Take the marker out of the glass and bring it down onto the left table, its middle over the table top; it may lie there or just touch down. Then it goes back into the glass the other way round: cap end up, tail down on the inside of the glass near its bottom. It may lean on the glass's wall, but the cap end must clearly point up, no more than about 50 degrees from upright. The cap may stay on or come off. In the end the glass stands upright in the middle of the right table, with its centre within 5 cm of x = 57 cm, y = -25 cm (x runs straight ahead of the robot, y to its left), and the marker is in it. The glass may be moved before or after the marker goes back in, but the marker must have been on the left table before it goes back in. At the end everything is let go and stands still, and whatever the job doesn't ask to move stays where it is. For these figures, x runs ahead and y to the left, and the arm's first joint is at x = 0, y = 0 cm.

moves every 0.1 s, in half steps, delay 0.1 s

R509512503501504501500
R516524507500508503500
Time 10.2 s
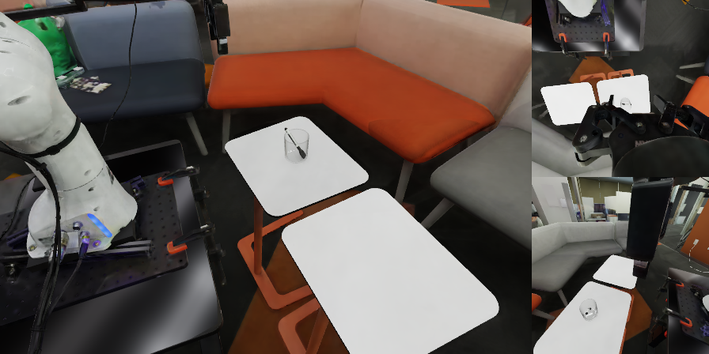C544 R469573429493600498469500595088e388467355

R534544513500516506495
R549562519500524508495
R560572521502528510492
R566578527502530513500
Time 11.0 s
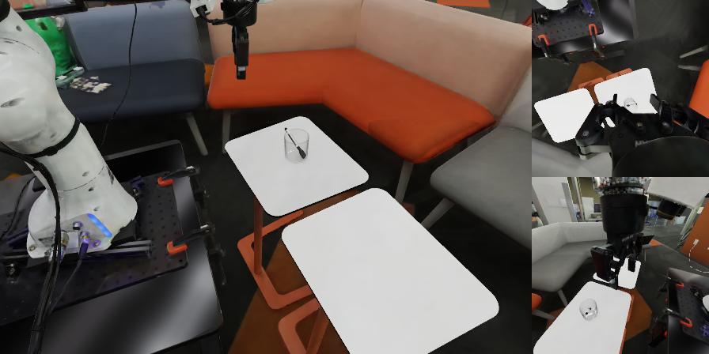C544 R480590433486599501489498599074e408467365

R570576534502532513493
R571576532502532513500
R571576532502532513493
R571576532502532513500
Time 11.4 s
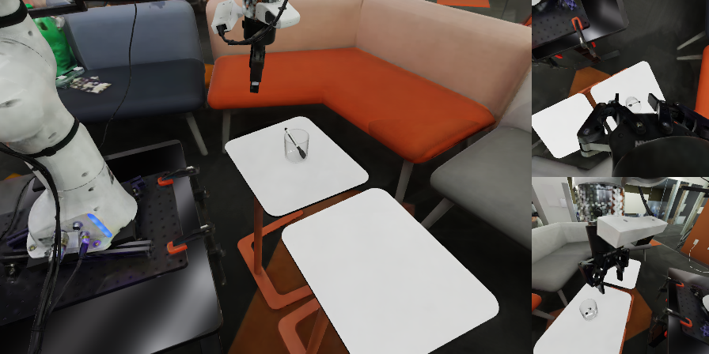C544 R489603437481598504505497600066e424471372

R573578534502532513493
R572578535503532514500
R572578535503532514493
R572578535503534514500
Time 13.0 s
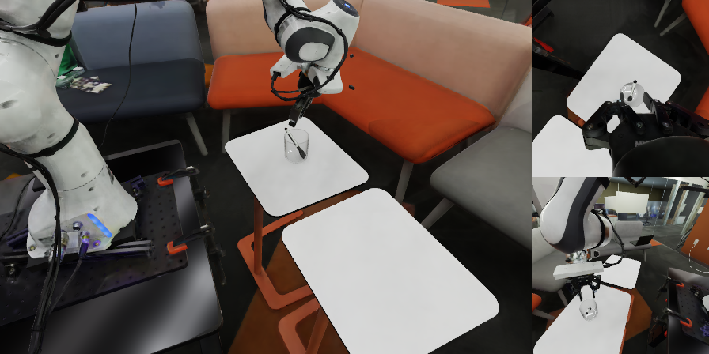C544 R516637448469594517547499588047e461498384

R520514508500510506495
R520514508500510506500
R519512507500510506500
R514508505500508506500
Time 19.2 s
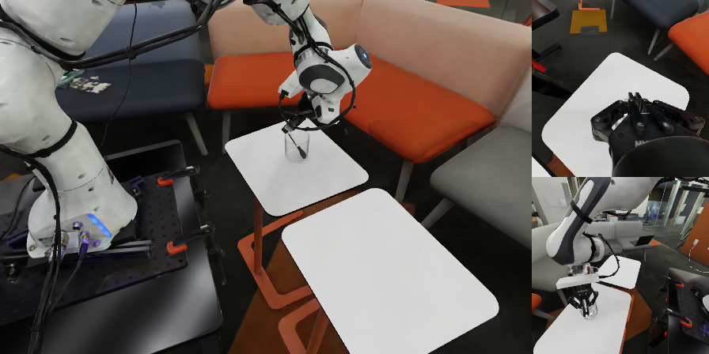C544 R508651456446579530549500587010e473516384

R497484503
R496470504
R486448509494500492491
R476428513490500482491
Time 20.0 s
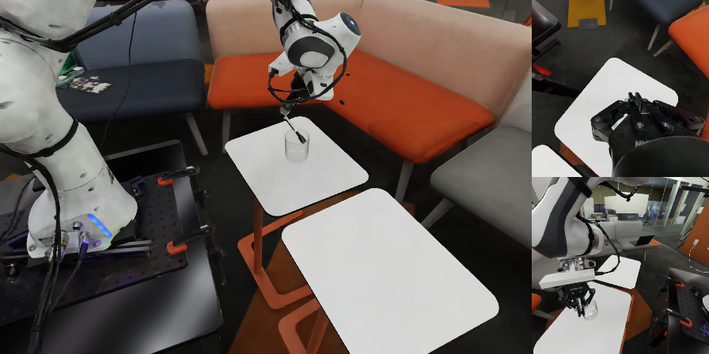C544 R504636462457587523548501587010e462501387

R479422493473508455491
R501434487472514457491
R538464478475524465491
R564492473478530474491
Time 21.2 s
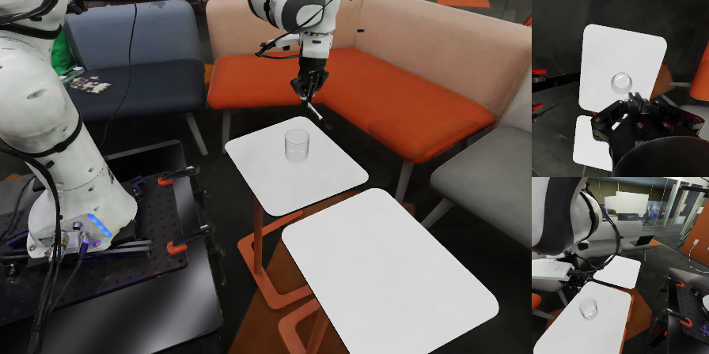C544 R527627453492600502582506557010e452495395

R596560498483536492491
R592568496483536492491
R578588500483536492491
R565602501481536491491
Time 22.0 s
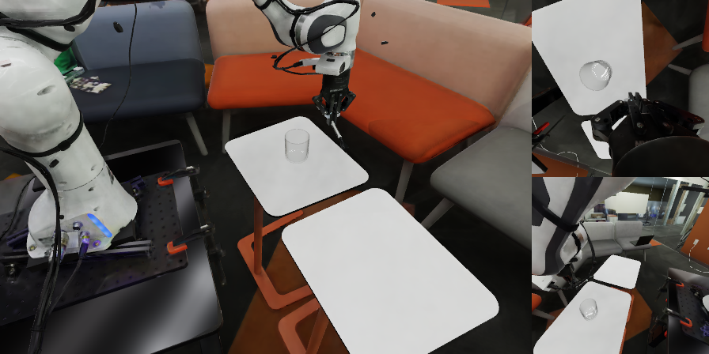C544 R544643449498599489597505523010e459513405

R513622510487526493491
R512614508488524492491
R512596508491518495491
R509584508493514496491
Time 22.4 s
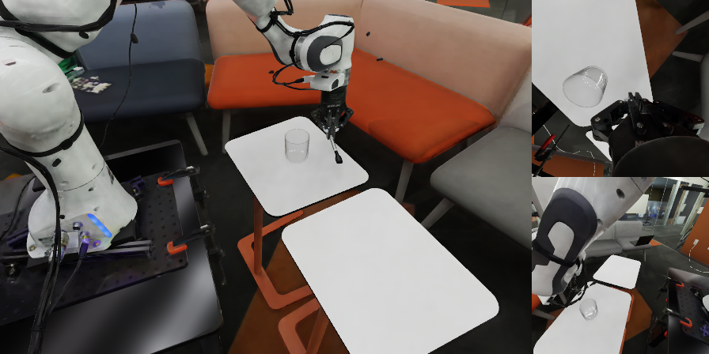C544 R544658449500598482600502508010e460526410

R509574508496510499491
R507566507496508499491
R504562507
R502558507
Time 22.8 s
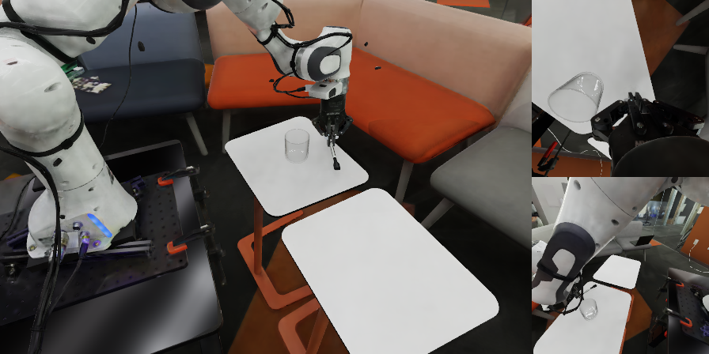C544 R546664450501598480600500503010e461532412

R500550506
R499548504499502501491
R497546503
R496548504
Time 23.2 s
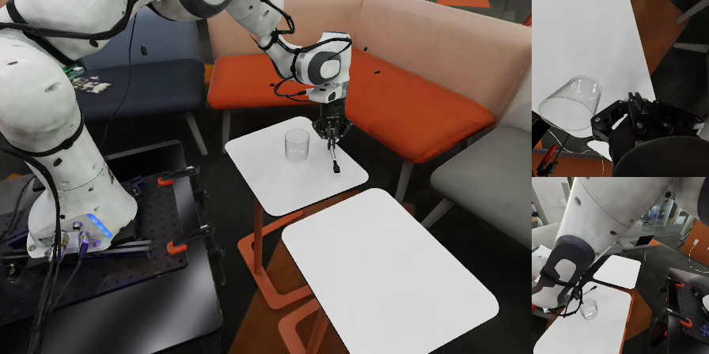C544 R546667450501598479600499502010e461535412

R494548503
R494544503
R494540503
R496534504
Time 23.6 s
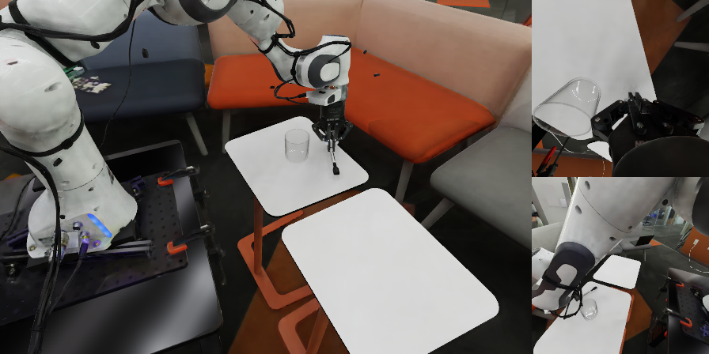C544 R546669450501598478600499501010e461537413

R496532504
R494530503
R493532502
R494530503
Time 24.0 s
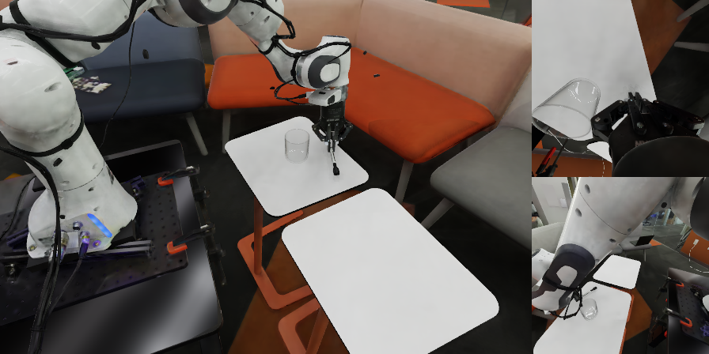C544 R546670450501598478600499501010e461539413

R497522503
R499512504
R500502503
R501496501
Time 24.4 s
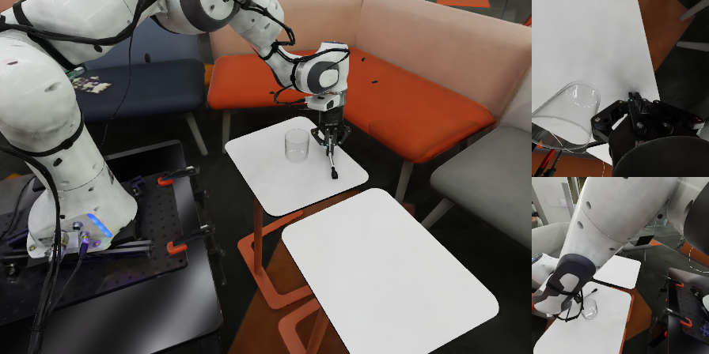C544 R545674450501598478600500501010e462542413

R500494500
R499494499
R497496497
R496496499
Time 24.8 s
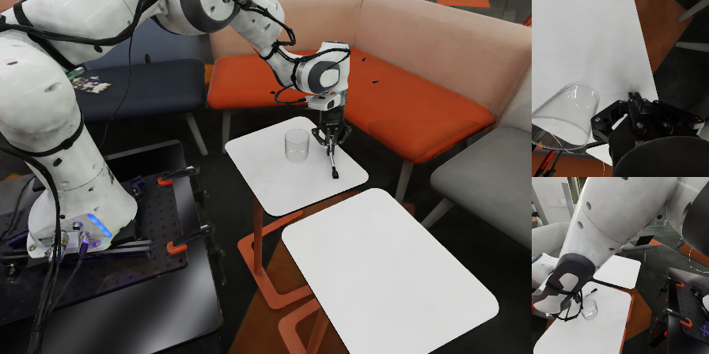C544 R546674450501598478600499501010e462542413

R494496500
R494496500
R496496502
R497496500
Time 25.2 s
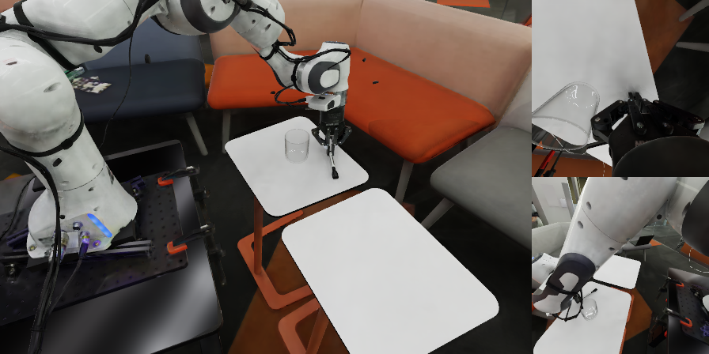C544 R546674450500598479600500501010e462542413

R499496499
R497496497
R497498497
R497500497
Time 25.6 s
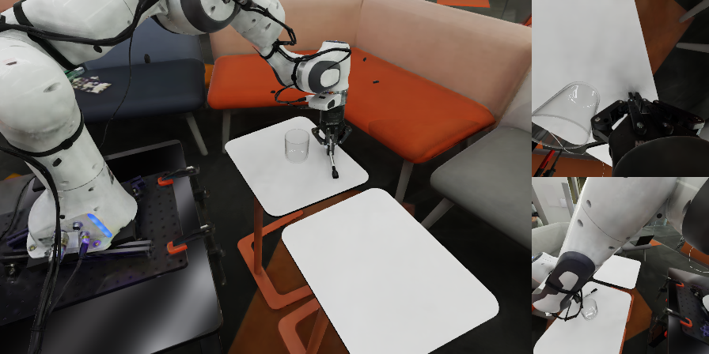C544 R546673451500598479600500501010e462542413

R497500497
R497500497
hold
hold
hold
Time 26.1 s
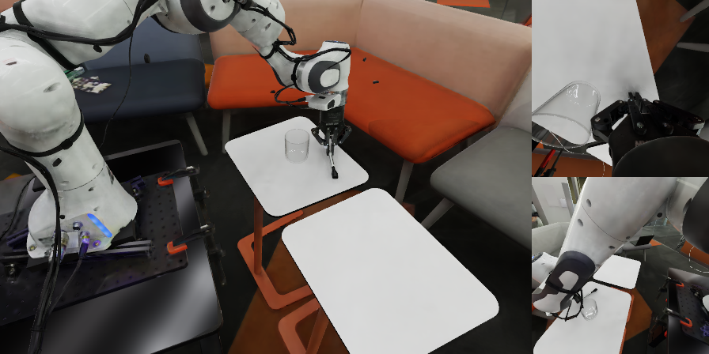C544 R545673450500598479600501501010e462541413

hold
hold
hold
R501502501501498499533
R501502501501498499533
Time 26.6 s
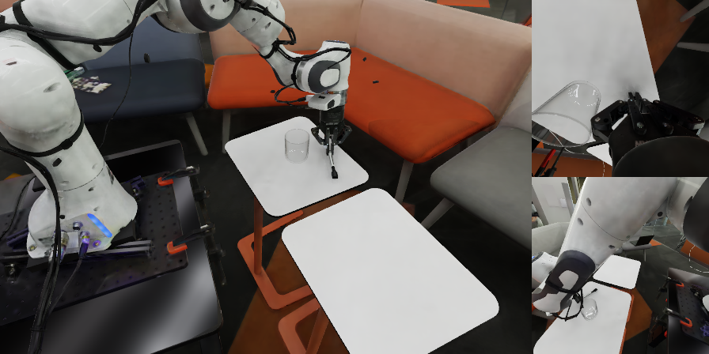C544 R545673450500598479600501501010e462541412

R501500501501500499532
R501500501501500499522
R503500503501500499513
R503502503501500499505
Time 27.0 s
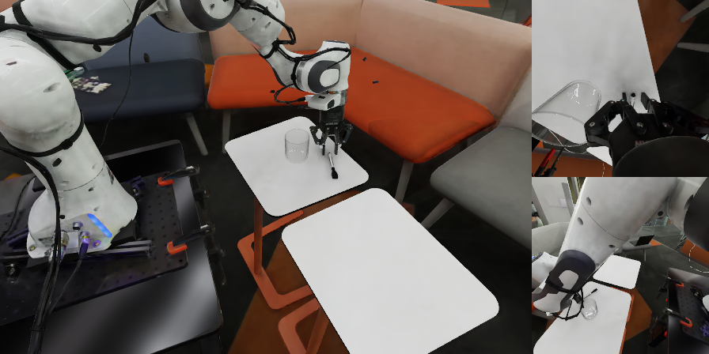C544 R545673450500598479600501502040e462541412

hold
hold
hold
hold
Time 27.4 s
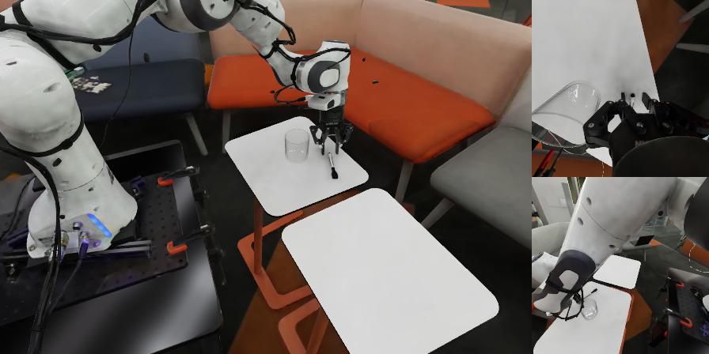C544 R545673450500598479600500502043e462540412

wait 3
R500488494504500501500
R500474489508500500500
R499462472524500501500
R498454456538500503500
R492460442548500505500
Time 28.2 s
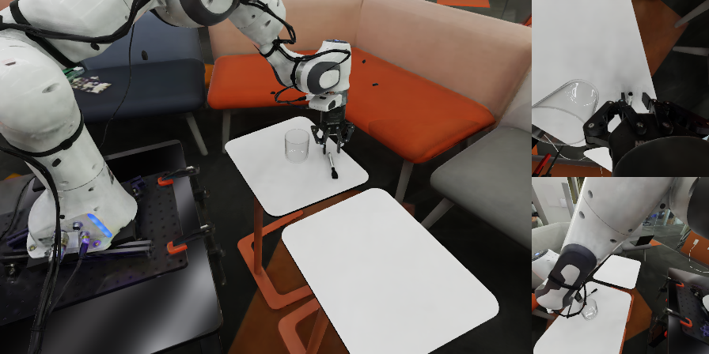C544 R547671449502599488600498502043e464535408

R489468434552500506500
R483476434555500506500
R482482438555500503500
R483484440555500503500
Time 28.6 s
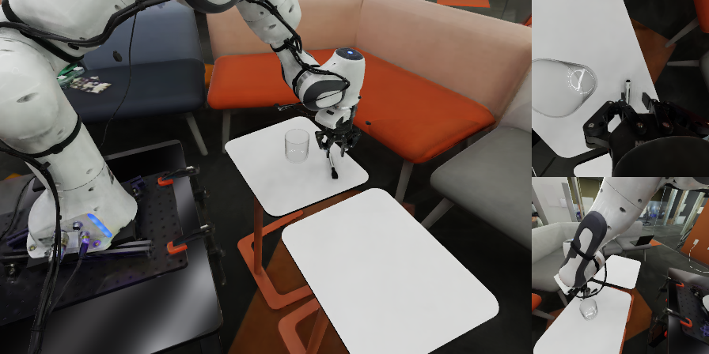C544 R548669441500599513600500501043e470526396

R486486442555500503500
R489488442555500503500
R494490445554500502500
R499496460540500499500
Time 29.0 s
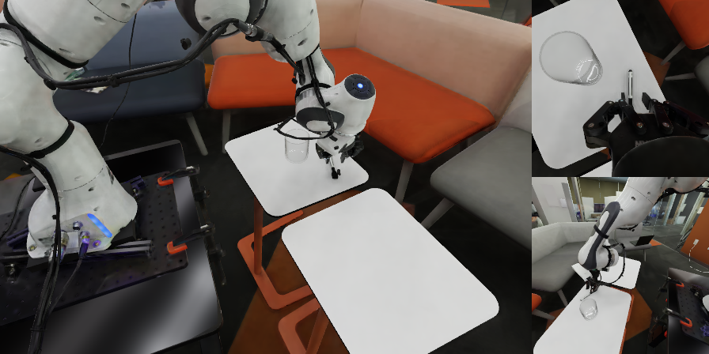C544 R546667433498592540600501502043e478522372

R502514469531502499500
R502528483525502499500
R500536492523502502500
R503538491520504502500
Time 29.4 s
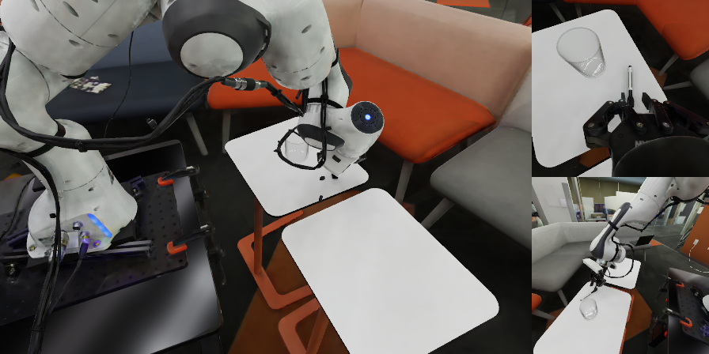C544 R545665427498584555600500503043e481525354

R507532493516504501500
R511530494510504501500
R516532498507504501500
R516534501504506501500
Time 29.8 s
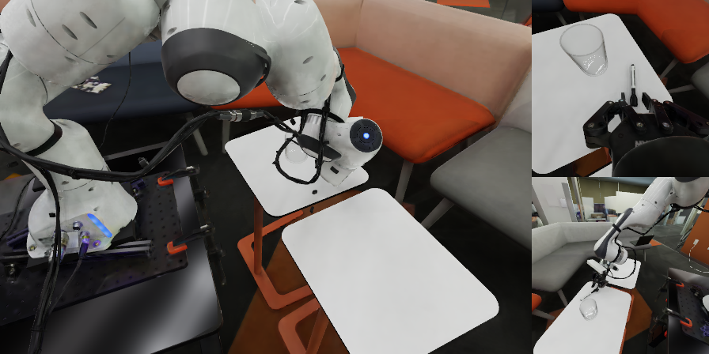C544 R544668426498580560600500504043e482529348

R516536501503506503500
R514534500
R514530497
R514524497
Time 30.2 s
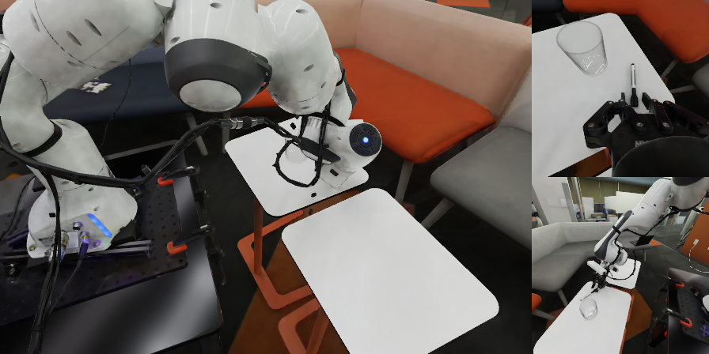C544 R544670427498579561600500503043e482531348

R514522497
R514520497
R514520497
R511520497
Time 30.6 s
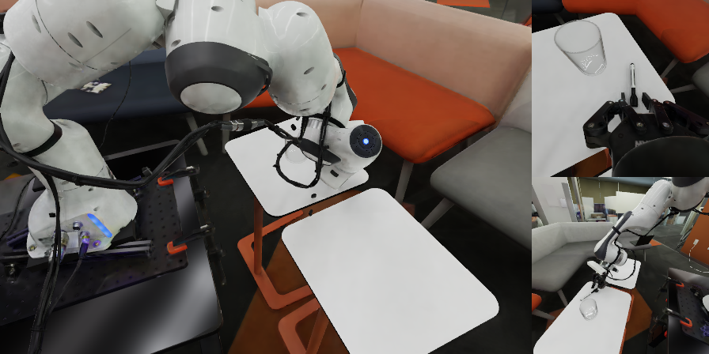C544 R545670427498579561600500503043e482532348

R508518497
R504512498
R501506499
hold
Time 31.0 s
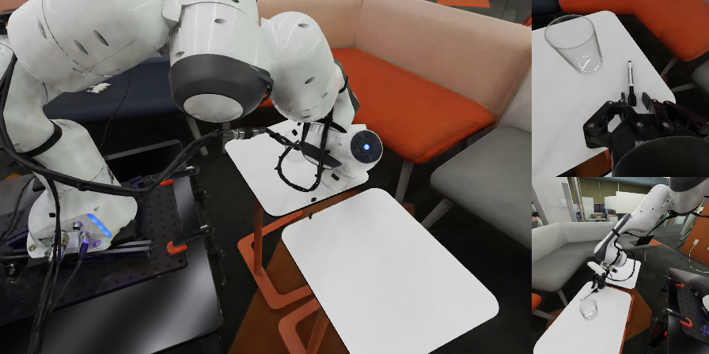C544 R546673427499579562600501501043e483535348

R499496499
R497496497
R496496496
R496496496
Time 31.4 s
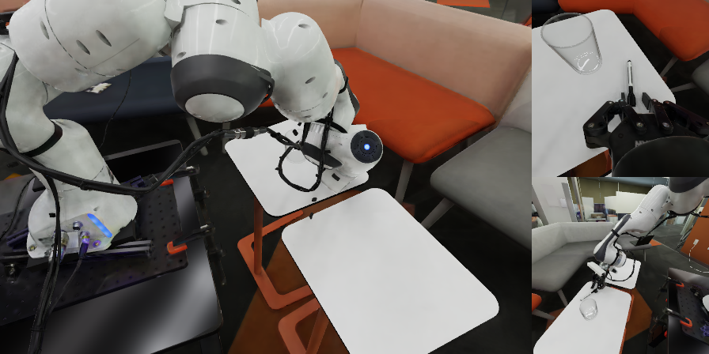C544 R546673427499579562600500501043e483535349

R496494496
R496494499
R496494499
R496494499
R496496499
R496496499
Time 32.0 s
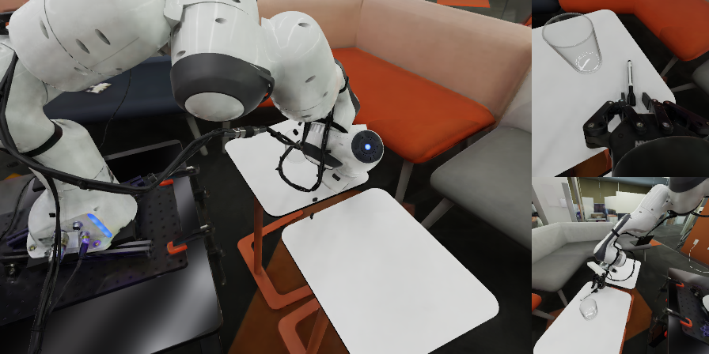C544 R546673426499579562600501501043e483535349

R496498499
R496500499
R496500499
R496500499
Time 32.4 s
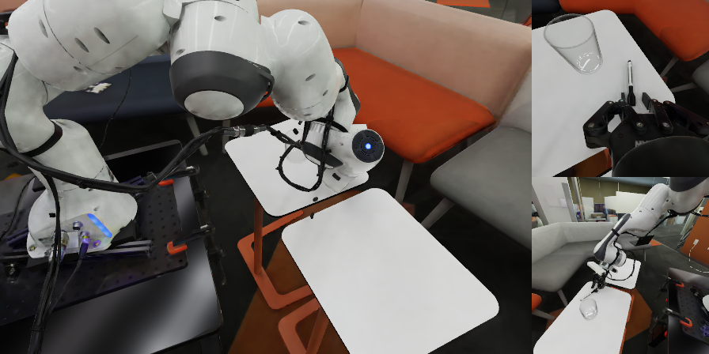C544 R546673426498579561600501501043e483534349

hold
hold
hold
hold
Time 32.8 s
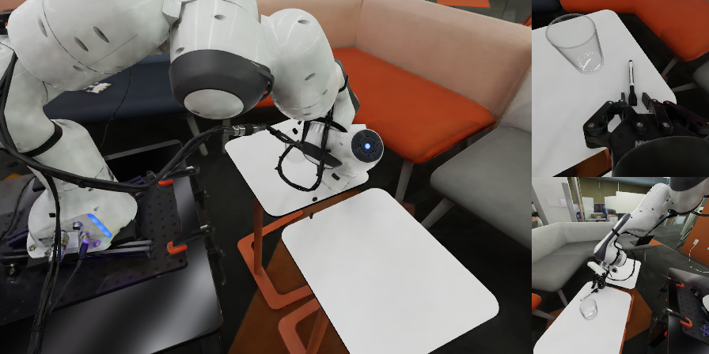C544 R546673426498579561600501502043e483534349

hold
R501500501501500499460
R501500501501500499460
R501500501501500499460
R501500501501500499470
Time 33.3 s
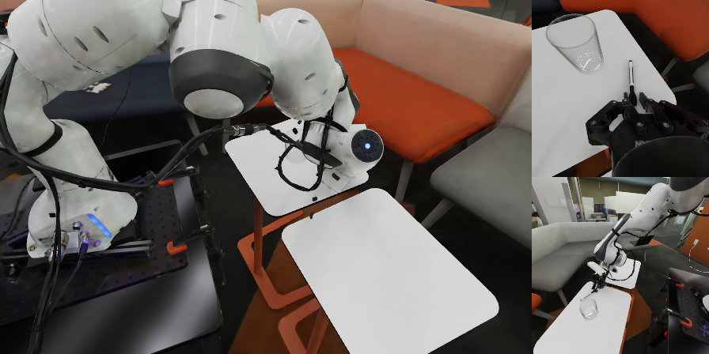C544 R546673426498579561600501502026e483534349

R501500501501500499479
R501500501501500499483
R501500501501500499483
R501500501501500499483
R501500501
R501500501
R501500501
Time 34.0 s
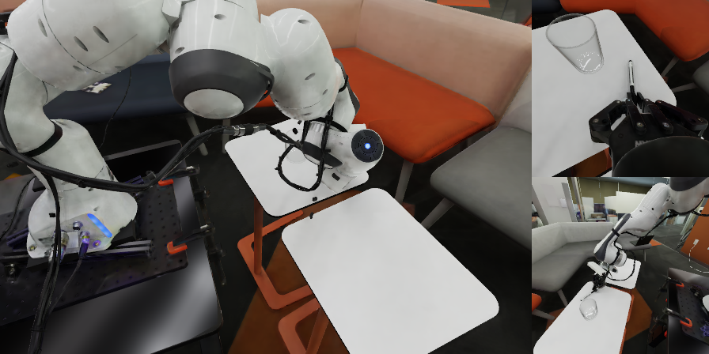C544 R546673426498579561600501502018e483534348

hold
R501486501
R501474501
R499448501494500500490
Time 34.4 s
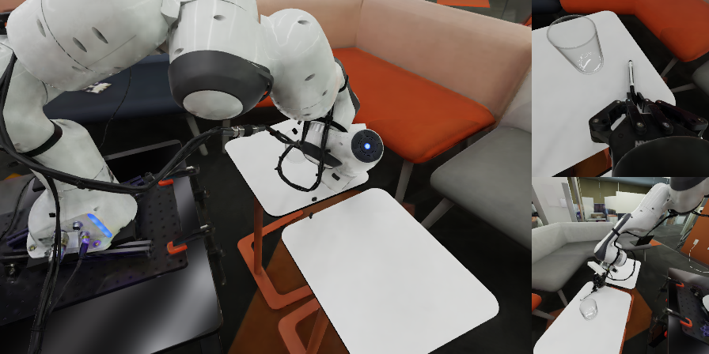C544 R546672426499579562600500502018e483533348

R496424499489500500490
R490404499477500501490
R484392499468502502490
R479390499459502502490
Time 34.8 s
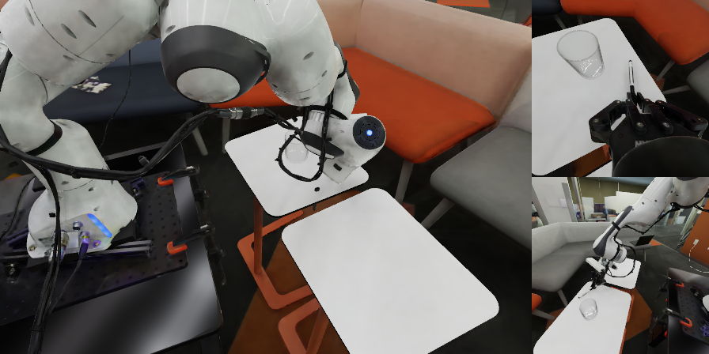C544 R546664427499580560600499502018e481526350

R476390496453502503490
R476390493452502501490
R476388491452502504490
R473388488452502504490
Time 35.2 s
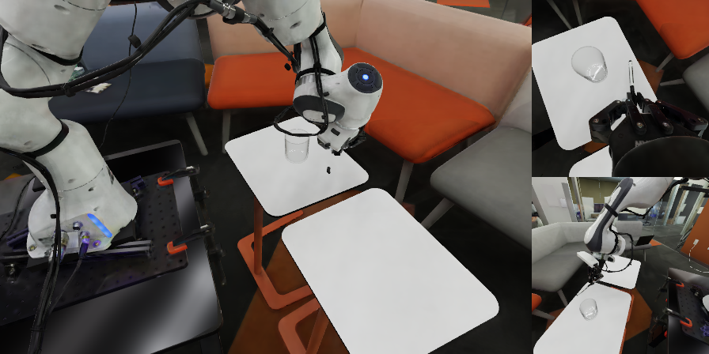C544 R545650429500590544600498503018e474509364

R473390488453502503490
R464394491451504503490
R456400497446504501490
R442416506443504501490
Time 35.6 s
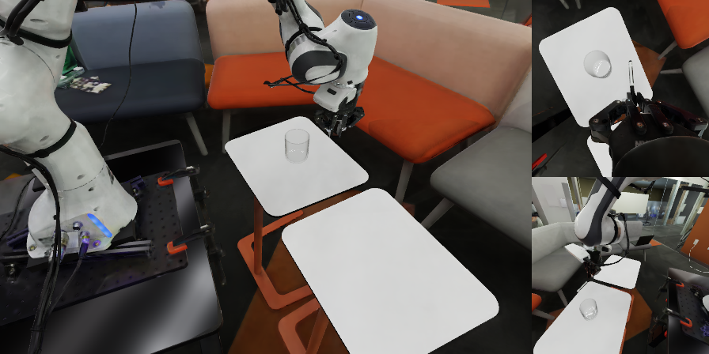C544 R542635429500597523600499504018e462496377

R432428513442504500490
R424450519441504499490
R425468517445506497490
R445480511456506497490
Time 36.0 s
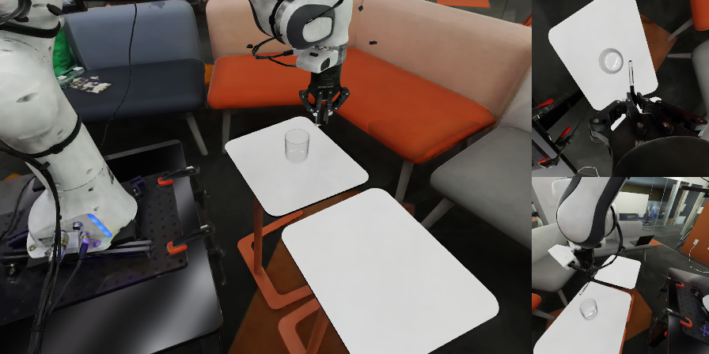C544 R531627433499600497600502504018e451490388

R459486508463504495490
R475486503469504495490
R483484503472504495490
R487484507474504495490
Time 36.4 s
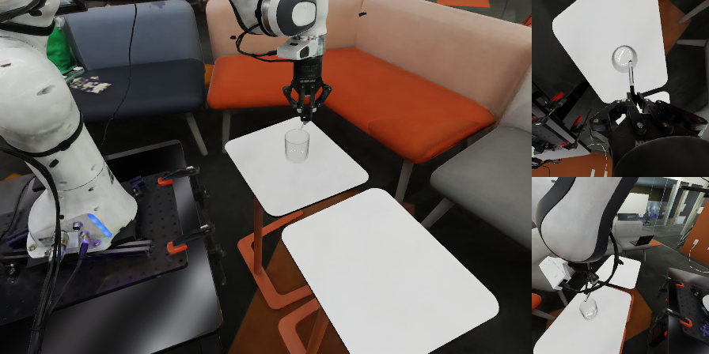C544 R521627435498598479600502503018e445489394

R493486510477502495490
R500488508480502495490
R506490508481502493490
R506492508481502493490
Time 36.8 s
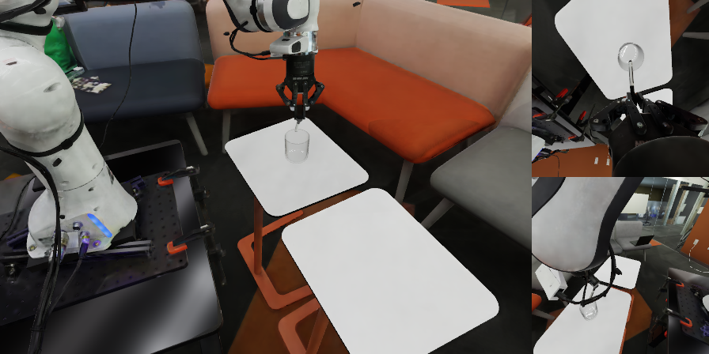C544 R517626436498596473600503503018e444489396

R504492510481502493490
R503492511481502493490
R509492511484502493490
R514492508487502493490
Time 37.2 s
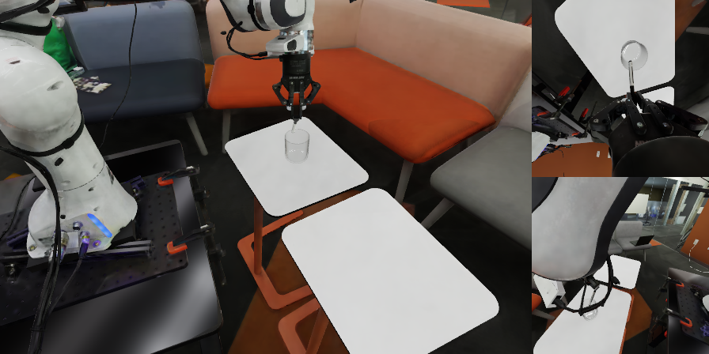C544 R515626436498595468600503502018e443490398

R520492505490502493490
R523490502491502495490
R521490504491500495490
R517492505494500494490
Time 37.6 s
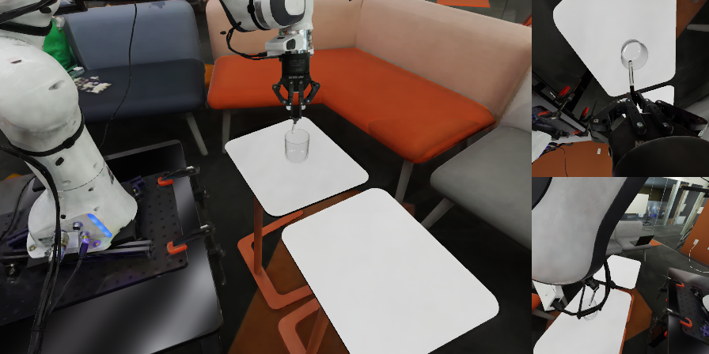C544 R515626436498594466600502502018e443491399

R510496507496500496490
R504500504
hold
hold
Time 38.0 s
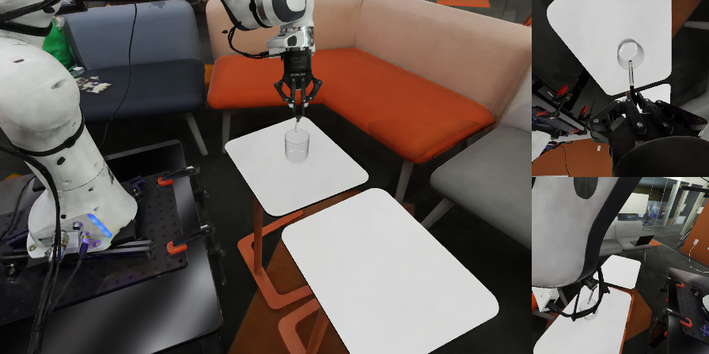C544 R517625437500593464600500502018e443492400

hold
hold
hold
hold
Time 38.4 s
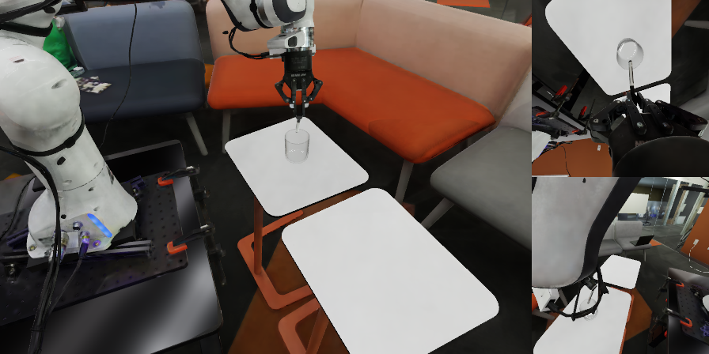C544 R517625437500593464600500502018e443492401

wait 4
R499512501
R499524504
R500546508
R502566513
R505582521
R508588527
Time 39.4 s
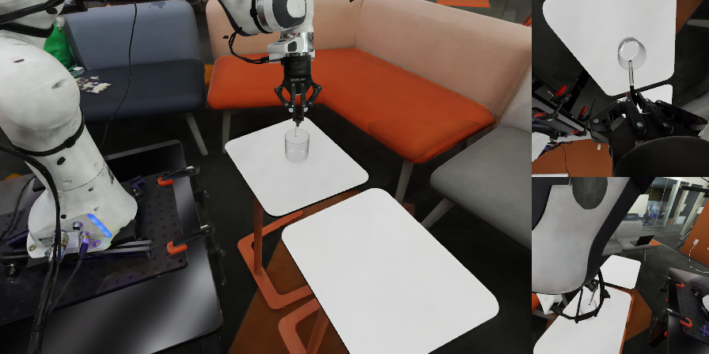C544 R517629436500593463600501502018e444494402

R509568525
R509562525
R511556527
R508550527
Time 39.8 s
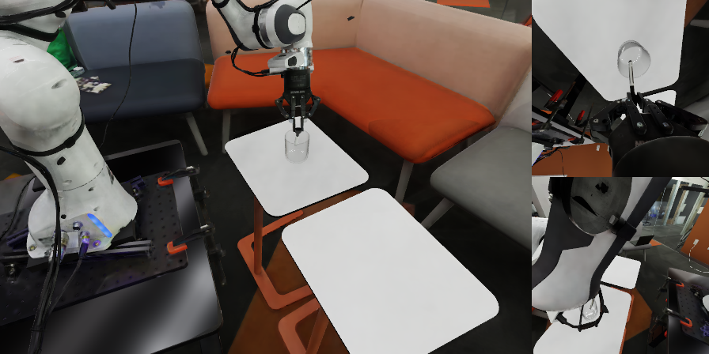C544 R517639438500592462600501503018e447500406

R506548528
R506544528
R505538527504504498490
R505534527506504500490
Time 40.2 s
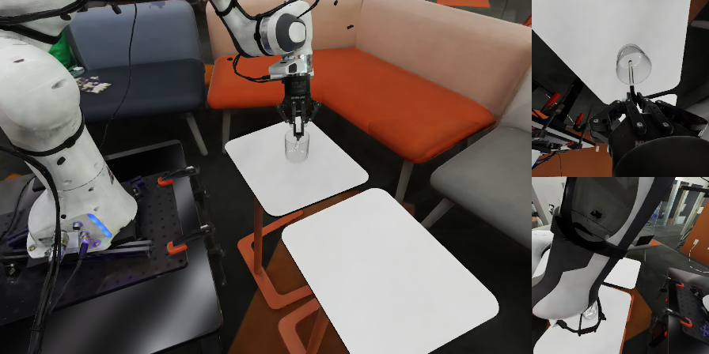C544 R518644439501592462600501503018e448503408

R502532527506504500490
R502532527506502500490
R501532525506502500490
R499528524506504500490
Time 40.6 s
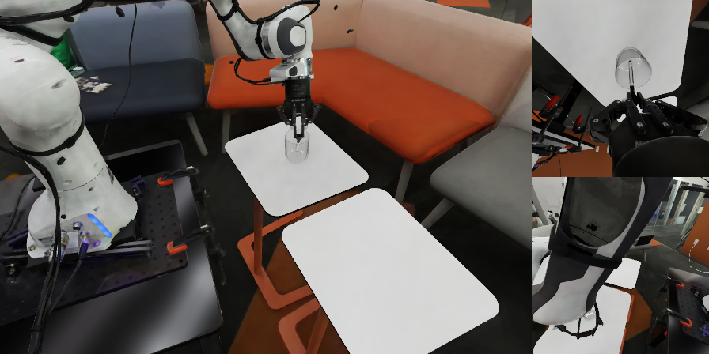C544 R518647440501592461600501503018e449506409

R499522521506504500490
R500518520506504500490
R499514518506504500490
R500512517506504500490
